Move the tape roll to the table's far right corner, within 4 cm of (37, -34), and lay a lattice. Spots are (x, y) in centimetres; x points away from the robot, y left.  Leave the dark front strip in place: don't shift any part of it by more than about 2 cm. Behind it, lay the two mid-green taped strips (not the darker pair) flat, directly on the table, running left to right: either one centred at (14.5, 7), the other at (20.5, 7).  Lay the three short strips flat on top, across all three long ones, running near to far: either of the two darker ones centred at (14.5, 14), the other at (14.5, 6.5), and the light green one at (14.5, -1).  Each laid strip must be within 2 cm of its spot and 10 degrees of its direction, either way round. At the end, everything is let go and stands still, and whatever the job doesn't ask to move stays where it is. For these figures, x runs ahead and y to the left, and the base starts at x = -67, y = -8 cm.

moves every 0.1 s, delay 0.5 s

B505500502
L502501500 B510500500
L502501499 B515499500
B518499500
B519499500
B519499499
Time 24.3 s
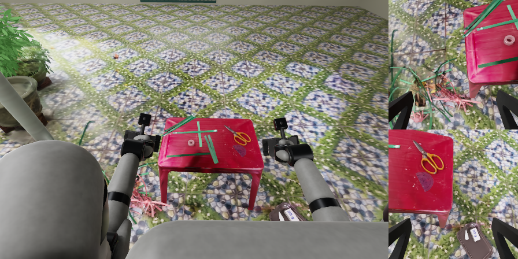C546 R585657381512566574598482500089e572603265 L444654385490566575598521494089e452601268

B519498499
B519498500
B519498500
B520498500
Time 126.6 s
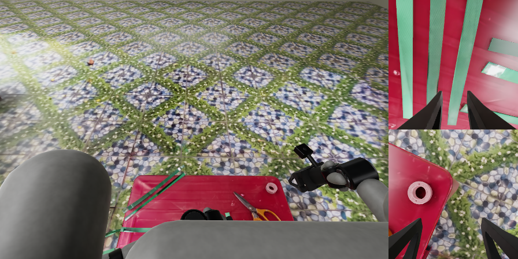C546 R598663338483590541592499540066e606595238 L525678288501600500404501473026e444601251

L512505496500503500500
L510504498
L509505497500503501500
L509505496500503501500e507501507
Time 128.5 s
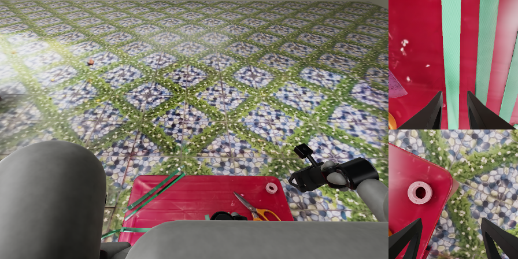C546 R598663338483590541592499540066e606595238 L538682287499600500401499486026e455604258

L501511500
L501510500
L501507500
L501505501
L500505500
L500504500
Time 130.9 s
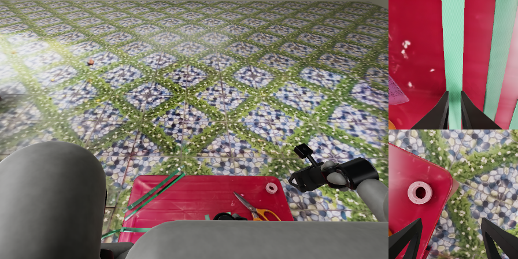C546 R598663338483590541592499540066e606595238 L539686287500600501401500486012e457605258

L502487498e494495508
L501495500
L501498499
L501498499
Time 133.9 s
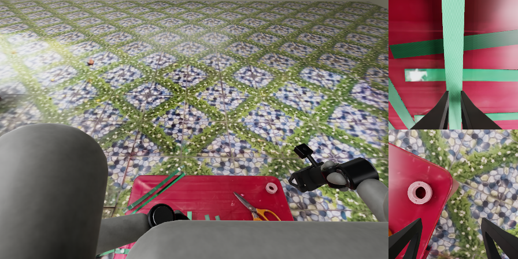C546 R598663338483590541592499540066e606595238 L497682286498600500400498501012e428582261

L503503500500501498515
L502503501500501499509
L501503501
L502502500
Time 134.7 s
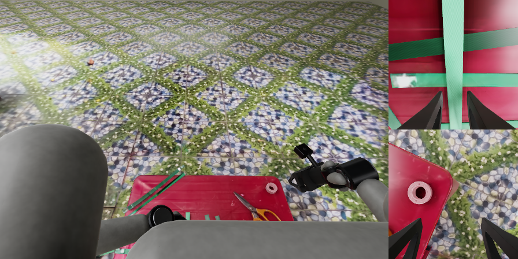C546 R598663338483590541592499540066e606595238 L497684287499600500400499502026e428583261

L495495500
L494502497
L496502497
L496502497
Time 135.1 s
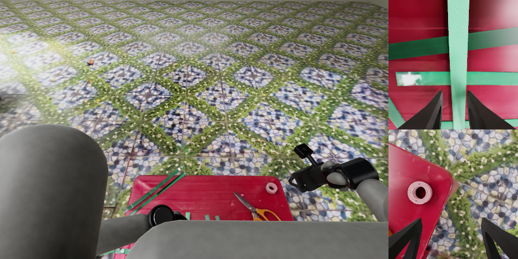C546 R598663338483590541592499540066e606595238 L500680287502600500400502503026e428583261

L496501497
L497501498
L498501500
hold
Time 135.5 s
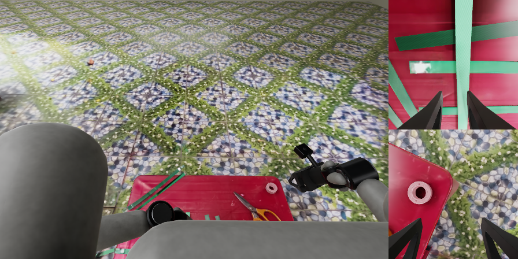C546 R598663338483590541592499540066e606595238 L500679288502600501400502503026e427581261

hold
hold
L515500499500497500500
L530499499500494500500
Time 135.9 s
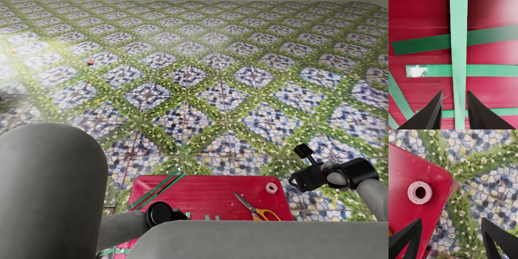C546 R598663338483590541592499540066e606595238 L499679287500600500400500503026e427581261

L542498498500492498500
L545498495500492498500
L541499495500492499500
L539500497500493498500
L525501498500496499500
L519506498500497500500
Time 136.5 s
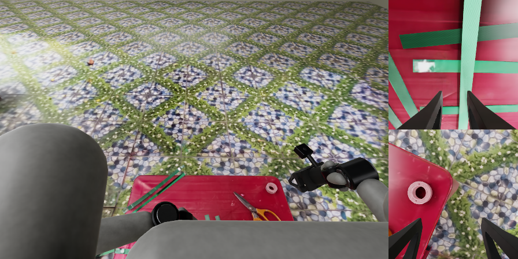C546 R598663338483590541592499540066e606595238 L506678288498600501400499496026e430585261

L517510500
L517510499
L515506500500498499500
L512506500
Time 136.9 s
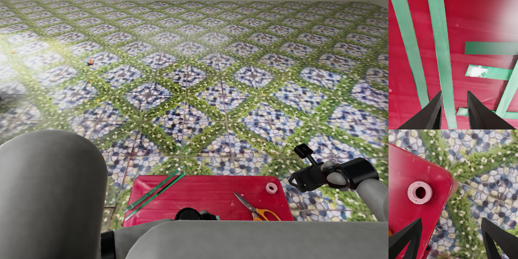C546 R598663338483590541592499540066e606595238 L520677286500600500401500487026e438593260

L509507500
L508506501
L508505501
L508505501501498500500
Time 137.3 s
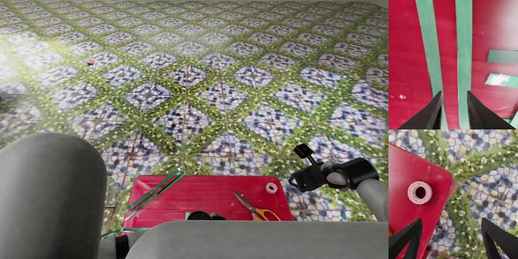C546 R598663338483590541592499540066e606595238 L525680285500600500401500485026e443597260

L507505501
L505504501
L502502501
L501502501
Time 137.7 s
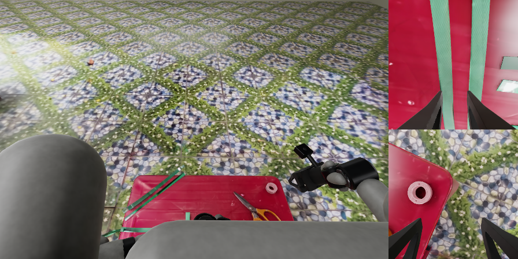C546 R598663338483590541592499540066e606595238 L528682285500600500401499485026e446599259

L501502501
L501502501
L501502501
hold
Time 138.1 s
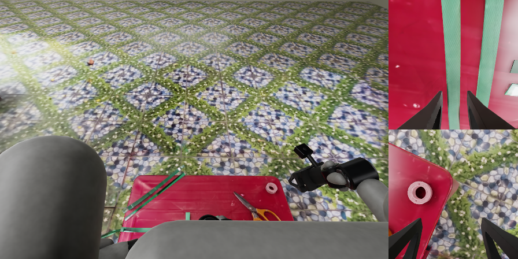C546 R598663338483590541592499540066e606595238 L530682285500600500401500483026e447600259

L500502501
hold
hold
hold
hold
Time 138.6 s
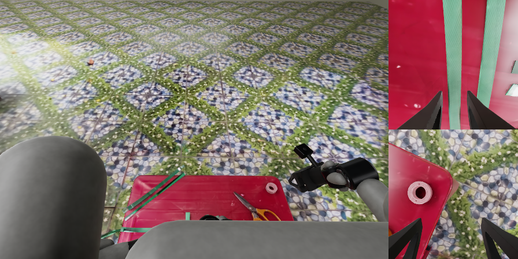C546 R598663338483590541592499540066e606595238 L530683285499600500401499483026e448600259

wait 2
L500505500
L500509500
L501509500
L503506500
L504504501
L502504500
L502504500
L502504500
L502504500
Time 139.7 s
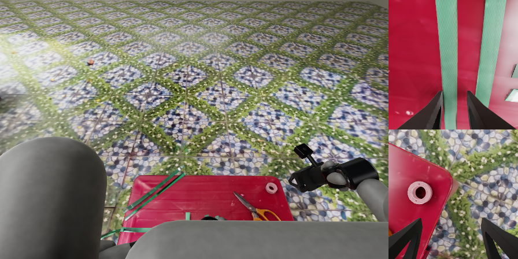C546 R598663338483590541592499540066e606595238 L529686285497600500402498482026e449601258

L502504500
L502504500500500498495
L502503500500500498495
L500503499500500499492
L499503499500501500492
L499503499500501500492
L499502500500500500494
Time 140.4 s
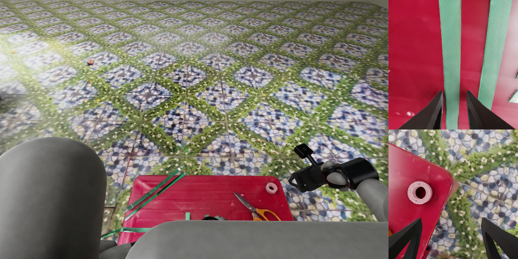C546 R598663338483590541592499540066e606595238 L529686285498600500402498482023e449601259

L499502500500500500495
L499502500500500500495
L499499500500500500506
L499496499
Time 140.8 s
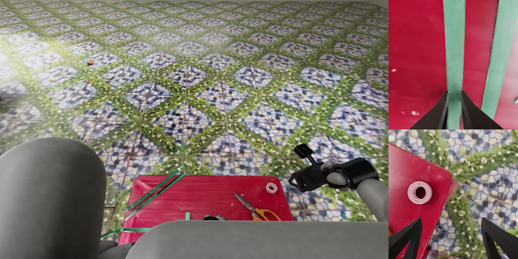C546 R598663338483590541592499540066e606595238 L530686285500600500402500482013e449601259

L499489499
L500483499
L503479499
L502478499
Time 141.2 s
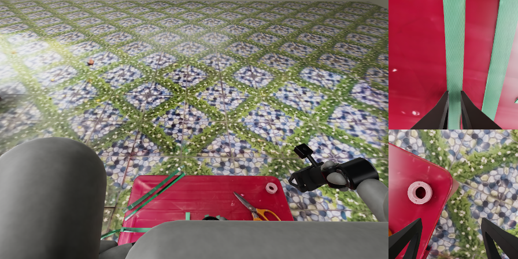C546 R598663338483590541592499540066e606595238 L530686285500600501402500482012e449601258

L501486499
L501494499
L501498498
L501498498
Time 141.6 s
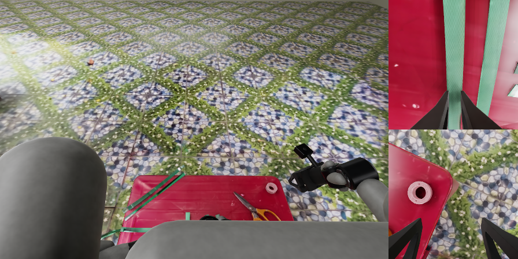C546 R598663338483590541592499540066e606595238 L530681285500600501402500483012e447600258

L501498498
L501498499
hold
hold
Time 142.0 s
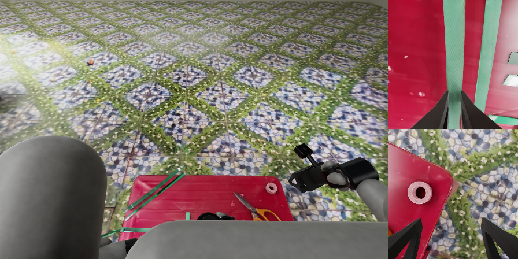C546 R598663338483590541592499540066e606595238 L530678286500600501402501483013e446599259

hold
L485501500500502500500
L470501500500504500500
L460502502500504501500
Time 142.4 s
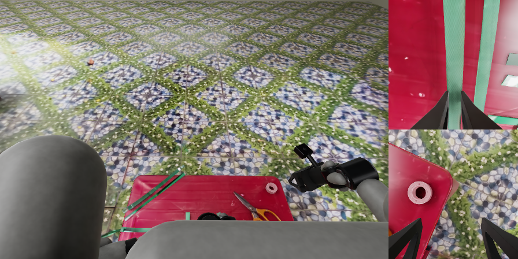C546 R598663338483590541592499540066e606595238 L530678285500600501402500483013e446599259

L461502502500504500500
L463501505501504499500
L462501505501504499500
L462501503500505500500
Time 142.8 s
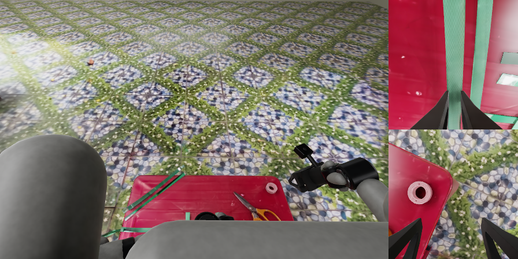C546 R598663338483590541592499540066e606595238 L525677285499600500401499484013e442596259

L463500504501505500500
L464500505501504499500
L463500504501504499500
L461501504501504500500
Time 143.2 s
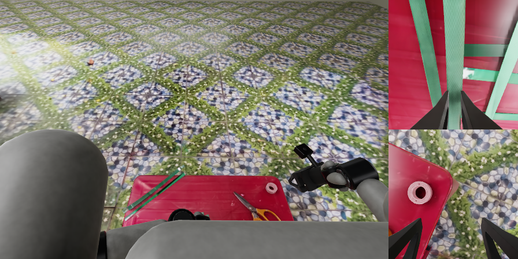C546 R598663338483590541592499540066e606595238 L509678285499600500401499490013e432587260

L462500504500504500500
L466508504500504499500
L472514505501504499500
L480514502
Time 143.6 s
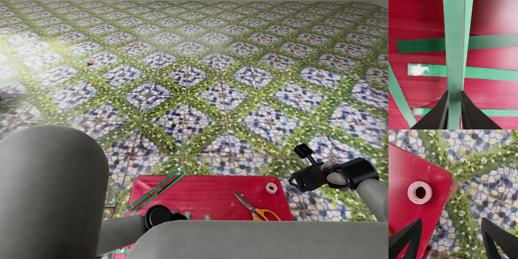C546 R598663338483590541592499540066e606595238 L496677286499600500400499496013e425579260

L492515501
L499517502
L501514500
L506506498
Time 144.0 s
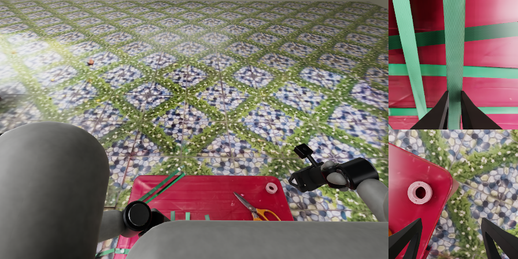C546 R598663338483590541592499540066e606595238 L482679287500600500400500501013e420572259

L504503500
L502503501500501499514
L502503501500501499514
L502503501500500499509
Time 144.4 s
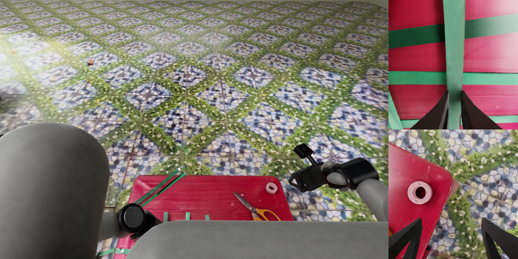C546 R598663338483590541592499540066e606595238 L478684287498600500400498502013e420572259

L502502500
L501502500
hold
L500490501
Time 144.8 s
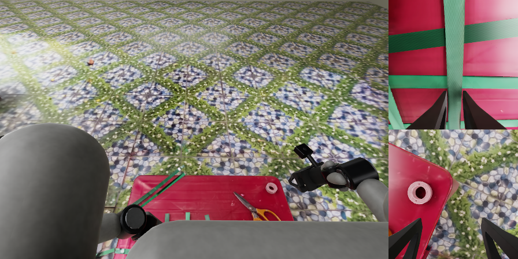C546 R598663338483590541592499540066e606595238 L478684287499600500400499502025e421573259

L500478500
L500482500
L494495500
L495501498
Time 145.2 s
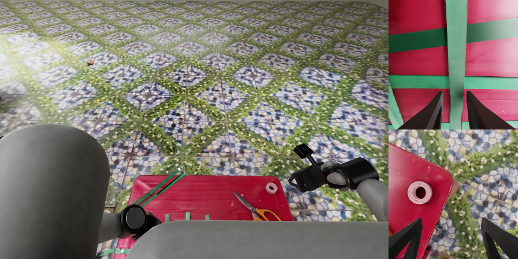C546 R598663338483590541592499540066e606595238 L479684287499600500400499502025e420573259

L496501497
L496501497
L498501498
hold
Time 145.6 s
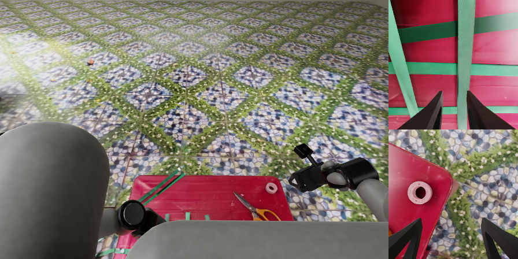C546 R598663338483590541592499540066e606595238 L481679288502600501400502503025e419570259

hold
hold
L514500503500498500500
L529499505500495500500
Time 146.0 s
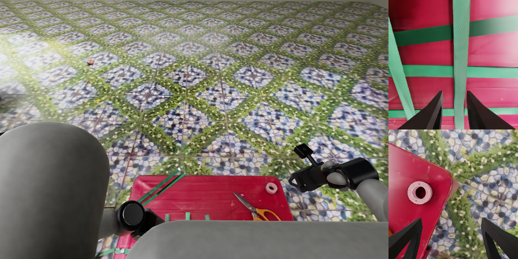C546 R598663338483590541592499540066e606595238 L480679287500600500400500503025e419570259

L539498507501494499500
L544498506501494498500
L542499504500494498500
L540499503500495498500
L540500505500494498500
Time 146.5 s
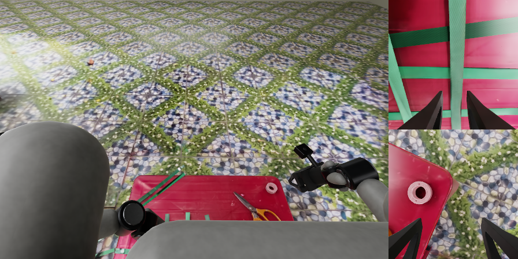C546 R598663338483590541592499540066e606595238 L482679288497600500400497499025e420572260

L539501504499494499500
L536501504499495499500
L524501504500496499500
L517506503
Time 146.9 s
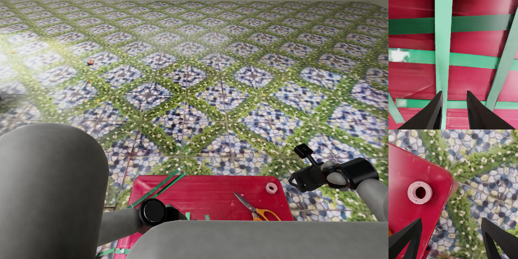C546 R598663338483590541592499540066e606595238 L497677291498600501400499491025e426580261

L515510502
L514510502500498500500
L515507504
L511507504
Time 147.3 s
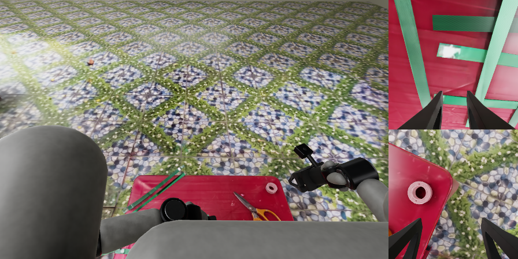C546 R598663338483590541592499540066e606595238 L510677292500600501401500485025e433588262

L508506504
L507505505
L507505505501498500500
L507506504
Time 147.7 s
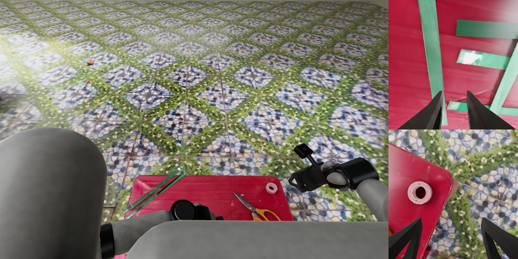C546 R598663338483590541592499540066e606595238 L514680292499600499401499484025e437591262

L507505503
L504503503
L501502503
L500502503
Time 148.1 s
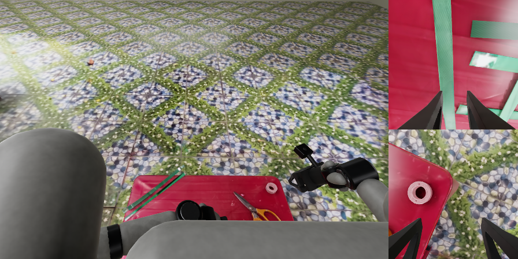C546 R598663338483590541592499540066e606595238 L517681292499600500401499483025e440594262

L500502503
L500502503
L501502502
L500502501
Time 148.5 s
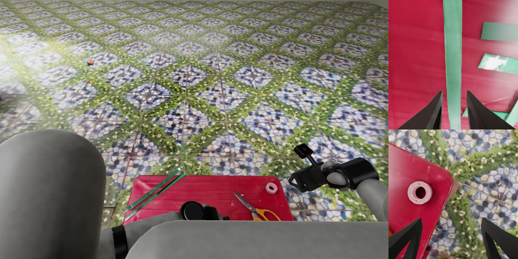C546 R598663338483590541592499540066e606595238 L519682292499600499402499483025e441595262

hold
hold
L501505501
L501509500
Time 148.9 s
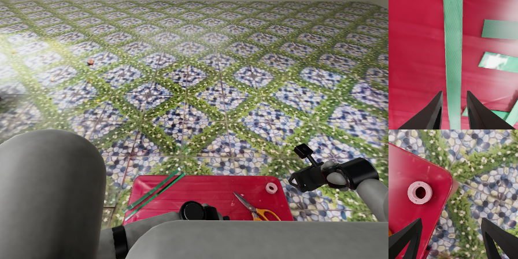C546 R598663338483590541592499540066e606595238 L519682293499600500402499482025e441595262

L502509500
L503507500
L504505501
L504504501
L503503500
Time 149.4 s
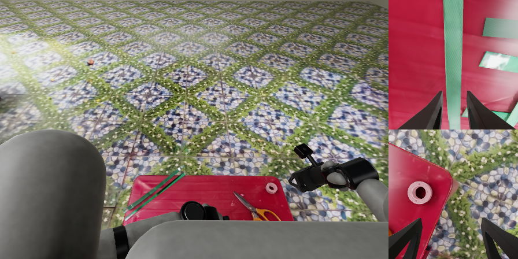C546 R598663338483590541592499540066e606595238 L518684293498600500402498482025e442596262

L503503500
L503503500
L503503500
L503503500500500498495
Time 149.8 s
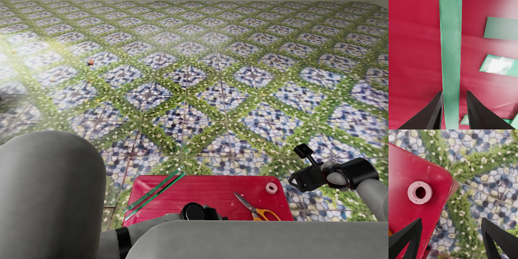C546 R598663338483590541592499540066e606595238 L518686293497600500402497481025e443597262

L503503500500500498495
L502503500500500498492
L501503499500500499492
L500503499500500500492
L499503499500500500494
L499502499500500500494
L499502500500500500495
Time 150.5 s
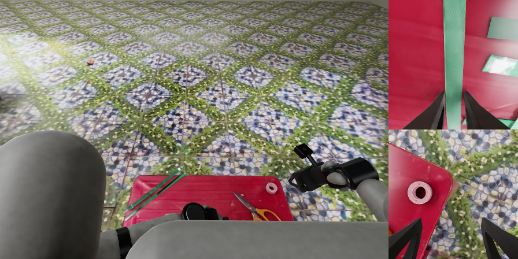C546 R598663338483590541592499540066e606595238 L519686294499600500402499481018e443597262

L500502500500500500495
L500499500500500500506
L500496500
L500489500
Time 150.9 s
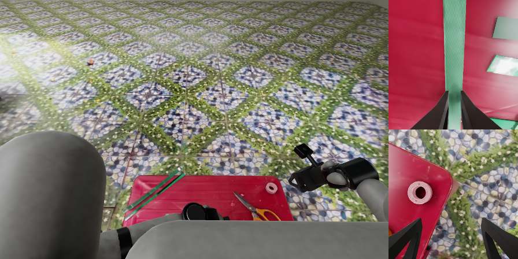C546 R598663338483590541592499540066e606595238 L520686294499600500402500481012e443597262

L500483499
L501479500
L501478500
L501485500
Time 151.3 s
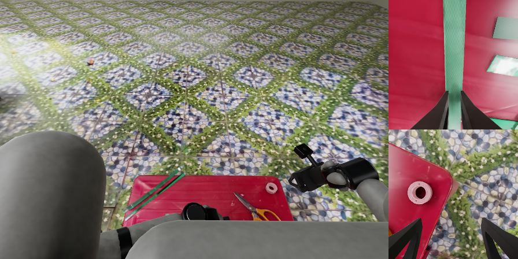C546 R598663338483590541592499540066e606595238 L520686294499600500402500481012e443597262

L501493500
L500498498
L500498498
L501497499
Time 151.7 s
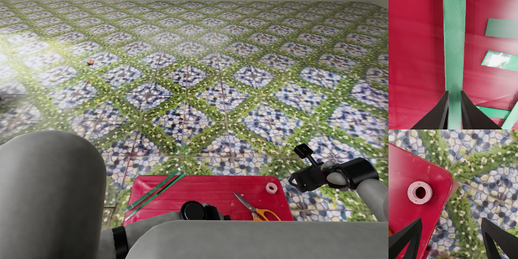C546 R598663338483590541592499540066e606595238 L520681293500600500402500481012e441595262

L502497499
L501498500
hold
hold
L485500500500502500500
